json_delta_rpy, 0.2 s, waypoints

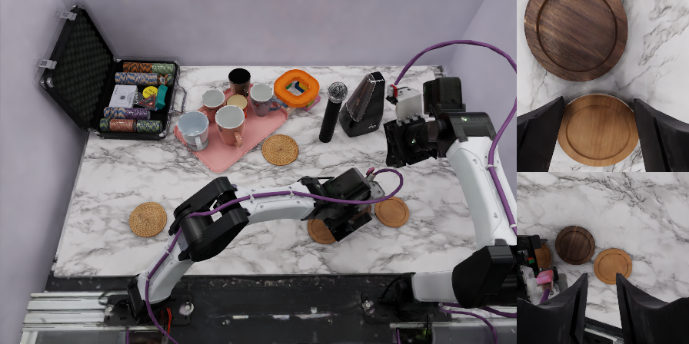R 297 -275 198, 47 21 -86, 37 -93 -2, 30. L 218 -165 18, 24 -50 -83, -90 -43 0, 74. Camera -165 47 947, 49 -1 -87, -1 -100 0

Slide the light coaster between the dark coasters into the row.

{"right": {"position": {"x": 21.0, "y": 39.0, "z": 0.8}, "rotation": {"roll": -0.3, "pitch": -1.1, "yaw": -4.2}, "grip": 0.36}, "left": {"position": {"x": -16.1, "y": 41.1, "z": -9.4}, "rotation": {"roll": 3.3, "pitch": 1.5, "yaw": -15.3}}}
